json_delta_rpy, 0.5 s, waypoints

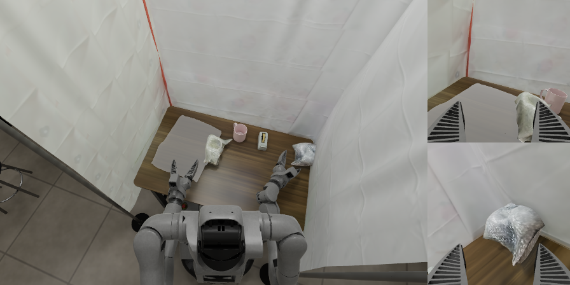R 433 -419 109, 73 -57 -38, -68 -62 -38, 119. L 391 178 184, 96 -11 -25, -7 -98 18, 119. Camera -136 22 1375, 48 0 -88, 1 -100 0

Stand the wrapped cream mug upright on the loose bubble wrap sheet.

{"right": {"position": {"x": -0.2, "y": 0.0, "z": -0.1}, "grip": 1.00}, "left": {"position": {"x": 47.4, "y": -125.1, "z": -50.7}, "rotation": {"roll": 14.5, "pitch": 9.3, "yaw": -13.7}}}
